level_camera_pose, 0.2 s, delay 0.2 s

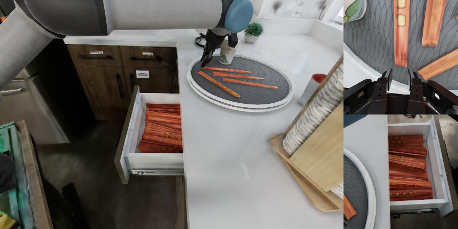R 157 344 726, -18 95 26, -14 24 -96, 29. Camera 407, 2 69 73, 100 -3 0
R539586431482595526486524404029

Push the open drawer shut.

R538577429483595526486524404028
